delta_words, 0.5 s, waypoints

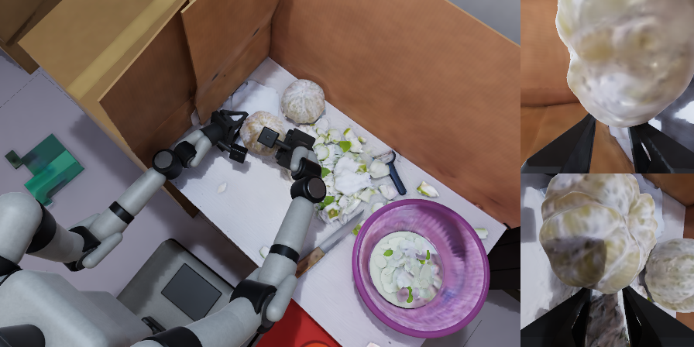R 65 1081 397, -28 80 53, 45 -37 81, 38. L -52 1075 466, 72 39 57, -20 91 -37, 37. Camera 1122, 0 96 28, 100 0 0

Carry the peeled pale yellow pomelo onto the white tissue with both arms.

R right 15 up 25 near 13 tipnear 1 tipright 2 open 1 L left 24 up 14 near 22 ccw 2 tipleft 1 open 1
